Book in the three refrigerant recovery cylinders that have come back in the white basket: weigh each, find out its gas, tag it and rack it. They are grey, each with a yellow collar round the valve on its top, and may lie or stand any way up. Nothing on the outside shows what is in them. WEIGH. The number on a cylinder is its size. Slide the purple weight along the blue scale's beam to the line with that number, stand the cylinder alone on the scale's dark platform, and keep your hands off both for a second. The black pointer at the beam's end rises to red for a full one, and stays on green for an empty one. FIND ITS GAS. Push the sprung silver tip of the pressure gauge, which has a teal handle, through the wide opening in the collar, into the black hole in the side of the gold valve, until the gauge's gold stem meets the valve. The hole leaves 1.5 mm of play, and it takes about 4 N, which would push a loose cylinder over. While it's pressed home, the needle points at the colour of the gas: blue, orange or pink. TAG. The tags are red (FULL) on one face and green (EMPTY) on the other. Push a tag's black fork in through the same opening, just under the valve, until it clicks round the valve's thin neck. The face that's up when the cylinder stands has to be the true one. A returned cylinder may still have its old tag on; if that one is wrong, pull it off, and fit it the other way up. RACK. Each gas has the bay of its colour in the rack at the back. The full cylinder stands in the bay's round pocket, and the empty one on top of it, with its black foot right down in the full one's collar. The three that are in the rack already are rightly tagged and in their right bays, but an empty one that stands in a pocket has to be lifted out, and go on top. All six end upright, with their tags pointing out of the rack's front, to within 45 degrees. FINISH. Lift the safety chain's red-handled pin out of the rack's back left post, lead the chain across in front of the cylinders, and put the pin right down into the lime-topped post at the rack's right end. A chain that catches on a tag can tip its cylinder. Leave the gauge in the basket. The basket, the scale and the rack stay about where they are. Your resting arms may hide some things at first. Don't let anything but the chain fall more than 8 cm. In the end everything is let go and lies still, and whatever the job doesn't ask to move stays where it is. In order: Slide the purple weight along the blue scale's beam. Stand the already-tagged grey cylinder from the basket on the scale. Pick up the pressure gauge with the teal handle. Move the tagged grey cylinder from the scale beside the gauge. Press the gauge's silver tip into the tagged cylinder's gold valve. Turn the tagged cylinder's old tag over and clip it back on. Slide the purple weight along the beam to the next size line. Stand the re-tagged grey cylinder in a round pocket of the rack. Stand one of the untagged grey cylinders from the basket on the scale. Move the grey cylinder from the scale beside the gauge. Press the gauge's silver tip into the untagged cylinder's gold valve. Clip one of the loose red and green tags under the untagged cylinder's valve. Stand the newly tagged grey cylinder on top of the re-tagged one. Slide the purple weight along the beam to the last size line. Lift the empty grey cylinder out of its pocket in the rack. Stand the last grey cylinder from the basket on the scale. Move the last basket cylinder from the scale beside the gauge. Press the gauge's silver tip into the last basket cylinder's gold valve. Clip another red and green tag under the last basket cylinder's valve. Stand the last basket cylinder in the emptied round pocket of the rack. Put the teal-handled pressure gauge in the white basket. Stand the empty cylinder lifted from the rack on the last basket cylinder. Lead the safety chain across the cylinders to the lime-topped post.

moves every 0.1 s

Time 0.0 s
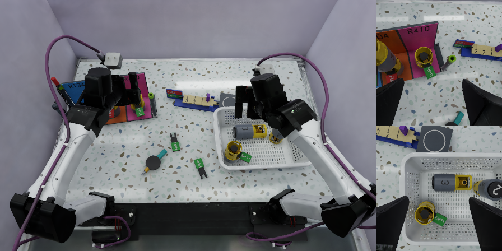C561 R553678368498567574600499504085 L448674383512547588599490492086

R494501509498502500500 L506499497497498501500
R487503518495505501500 L511499493493496501500
R481509529494506501484 L518506490491494502492
R478511535496506502484 L521510488492493501492
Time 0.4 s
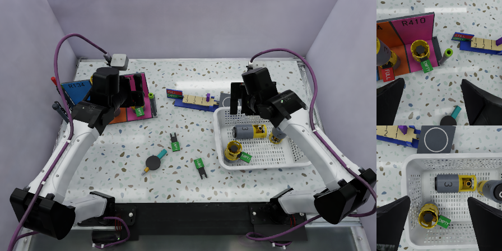C561 R549683373501573569600498501076 L453677381511553584599491493082

R480511532498506502488 L518514488494492501494
R480509533501506503487 L516519488495491501494
R477506538503506504488 L516525488495491501494
R475507542504506504491 L518533487494491501495
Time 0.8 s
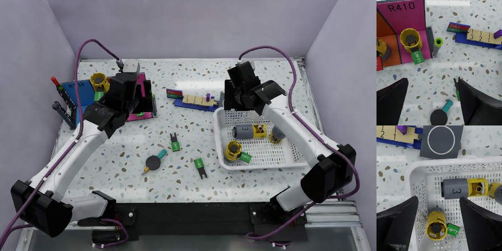C561 R544691381504578563600498497059 L460682377508558581600491497074

R480502535505505503500 L512528490495492501500
R481503535505504503488 L512528491496492501494
R481504535505504503488 L513527491497492501494
R478506541506505503491 L518532489497493501495
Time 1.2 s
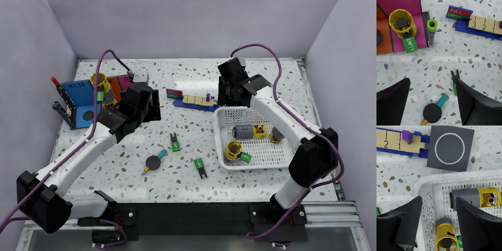C561 R539697389504579561600498495047 L465691372504563578600493501068

R481504535505505503500 L515525492498494501500
R481507534504505502489 L514524494499493500494
R481506535504505502489 L516522495500492500494
R477508541505505502492 L520527493499492500495
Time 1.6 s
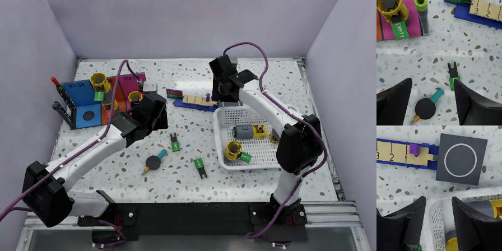C561 R534703396505580559600499492037 L469699369501566575600495504062

R482507534504505502500 L517524495499494500500
R483511532503505501500 L516526494499493500500
R483510532503506501500 L516526494500492499500
R480511537503506502500 L521530492500492500500
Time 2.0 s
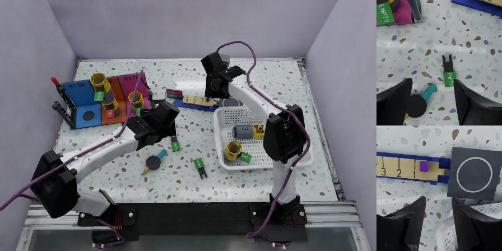C561 R529710405506581558599500489036 L475708366498570572600496507062

R484516532501507501500 L522534491498492500500
R490518524499507500500 L519532492498492501500
R495514517499507499500 L515526494499492500500
R498508514499506499500 L512520496500493500500
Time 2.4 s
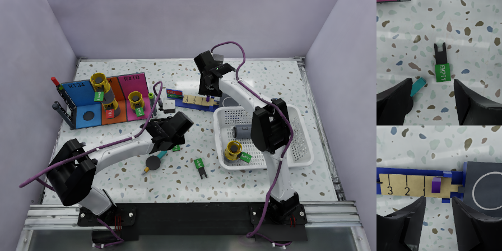C561 R523719413508583556599501485036 L483720361494574567599498511062

R501500510501505499500 L507511500502494499500
R503495507501504499500 L505508501502494500500
R504493504502504499500 L504507502501494500500
R504492504502503499500 L504509501500495501500
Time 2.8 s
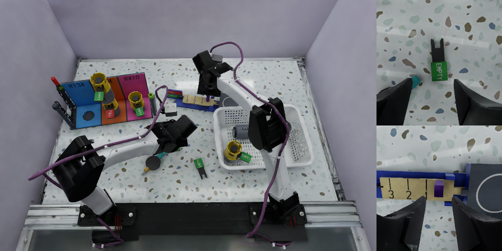C561 R523720414508583555599502483036 L484724360492576565599498515062

R504493505502503499500 L505508501500496502500
R504492505502503498500 L505505501501496501500
R503493504502502499500 L506503501501497501500
R503496503 L506501502501497501500
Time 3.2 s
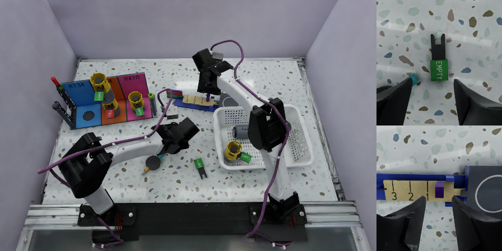C561 R523718415509582556598502481036 L485729359490577563599499517062

R503501500 L506500503501497501500
R502501499 L505497503502497501500
L505495503
L503493503
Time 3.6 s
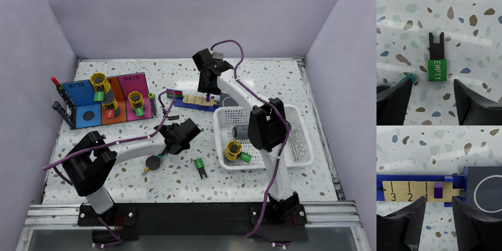C561 R523718415510582556598501481036 L486730359489578562598499519062

L502493503
L501493504
L501493504
L501494503
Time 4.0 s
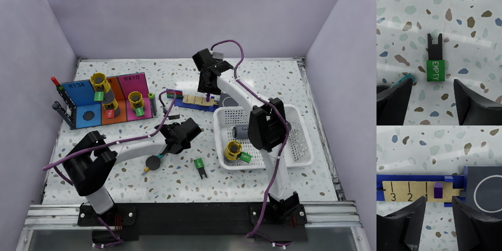C561 R523718415510582556598501481036 L487729360489577563598499519062

L500496502
L498499500
hold
hold
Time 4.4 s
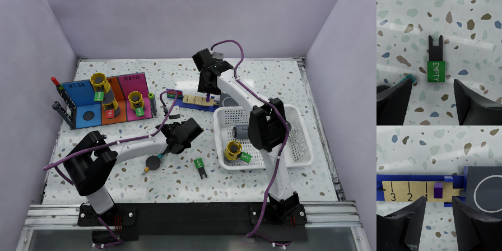C561 R523718415510582556598501481036 L486728360487576563598500520062

hold
hold
hold
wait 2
R498509501 L501511502499500499494
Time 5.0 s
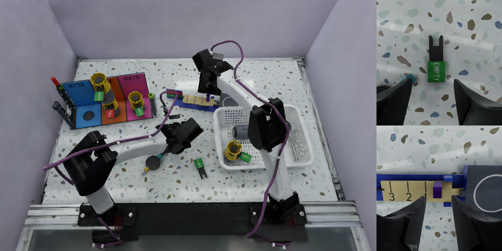C561 R524719415510583556598501481036 L486728360487576563598500520061

R498518502 L501522504499499500494
R497524503 L501528505499499500494
R497523505 L500531504
R495517508503500501495 L499525503
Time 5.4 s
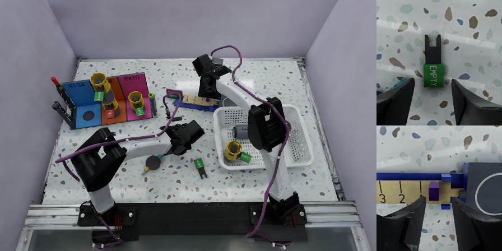C561 R524725413511584554598499481036 L487735360486577562598502520055

R495514508503500501495 L499519502
R495508508503500501492 L500513502501499498495
R497507507502500501495 L498511501501499498495
R498507505501500501492 L497510500500499499491
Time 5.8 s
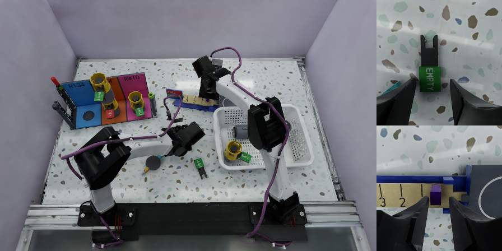C561 R524726414511583555598500481028 L488737361487576563598501520051

R498506505501500500494 L495509500500499499494
R498507504 L495508499
R497506504 L494507499
R498506504 L494507499
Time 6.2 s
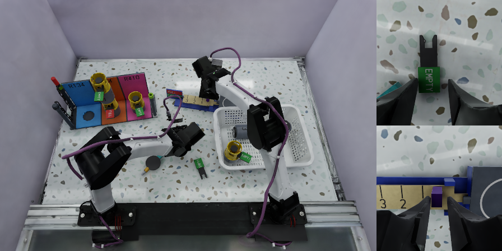C561 R523727415510583555598501481023 L488738361487576564598500520045

R499504503 L494506499
R500500502501500500485 L496505499
R500497502501500501485 L498503500
R500496501501500501490 L499501501500500500495
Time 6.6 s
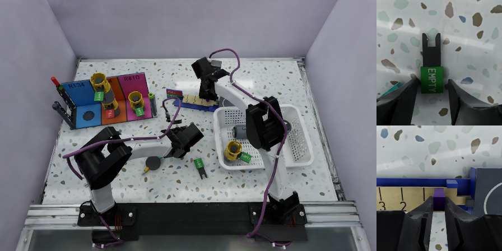C561 R523729415510583555598501481014 L487739361487576563598500520045

R501497500501500500495 L499500500500500500495
R500497500501500500495
R500497500501500500495
R501497500
R501497500
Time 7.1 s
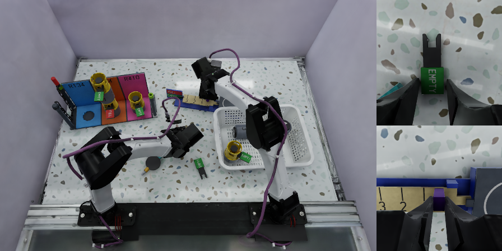C561 R523729415510583555598501481014 L487739361487576563598500520041

R493497501 L500500500499500500474
R485497501 L500500500499500500474
R481497502 L500500500499500500481
R476497504 L500500499499500500485
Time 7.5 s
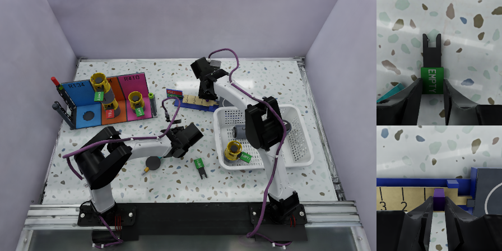C561 R522729416511582556598500481014 L487739361486576563598500521031

R478496504 L498487500499506500485
R484497503 L496475502500512500485
R490497501 L487469506500519500490
R492497501 L480466509501525500490
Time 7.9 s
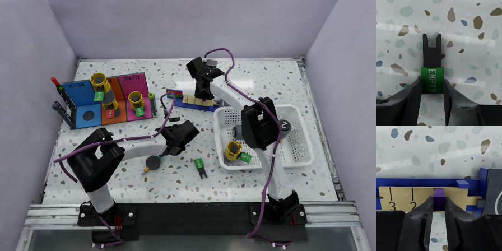C561 R519729416510582556598500482014 L484735362491577563599501513031

R492497501 L473475514501529500490
R492497501 L473486517501532500490
R493497501 L478496517501532499490
R496497500 L485499516502532499490
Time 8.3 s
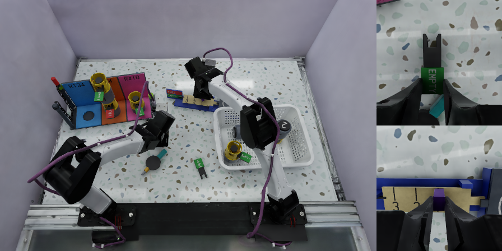C561 R517729416510582556598500481014 L470733366502579561600503493031

R498497500 L496498514504530497490
R499497500 L503496513505528496490
R499497500 L508495512506524495490
R499497500 L509494511506521495490
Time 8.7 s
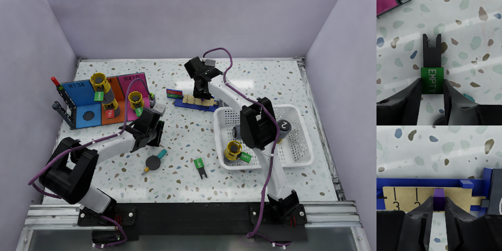C561 R517729416510582556598500481014 L466736368513580558596503474031

R499497500 L511495509506518495490
R499497500 L511496507506516496490
R499497500 L512499506505512496490
R499497500 L511501506505509496490
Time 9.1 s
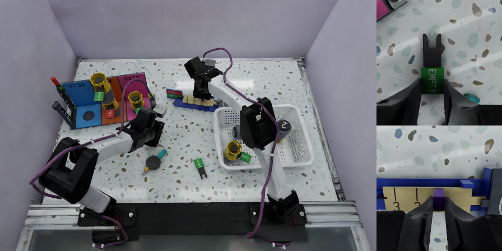C561 R517729416511582556598500481014 L466737369520579558593502464031

R499497500 L510501506504506496490
R499497500 L509503506504505497490
R499497500 L509504505503504497490
R499498500 L509504505503504497490
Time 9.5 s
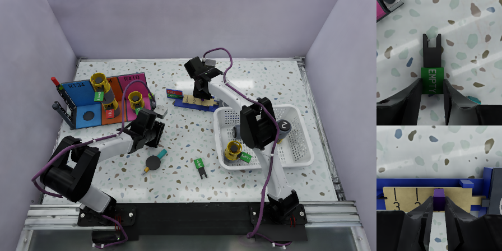C561 R517729416511582556598501481014 L466739369522579558593502462031

R499498500 L508504505503504497490
R499498500 L508502505503504497490
R499498500 L508501503502504497490
R499498500 L507501502502504497490
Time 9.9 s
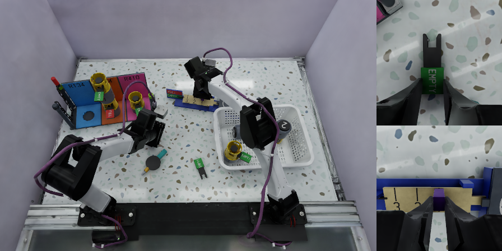C561 R517729416511582556598501480014 L467739370522577559592502462031

R499498500 L507501501501504498490
R500498500 L506501501501504498525
R499498500 L506501501501503498525
L506501501501503498523
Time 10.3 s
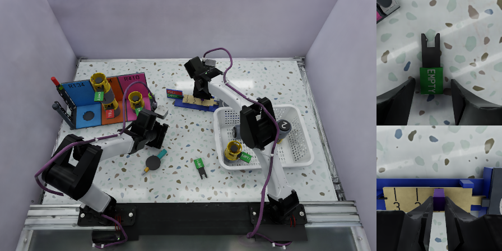C561 R517729416511582556598501480014 L467740370524577559592502461054

L505499502501502498500
L503498501
L502499501
hold
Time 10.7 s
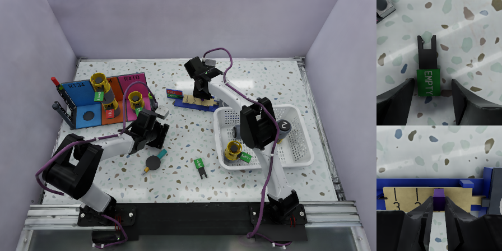C561 R517729416511582556598501480014 L468740370526577559591500459055

hold
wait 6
L499485500
L499470499
L499465500
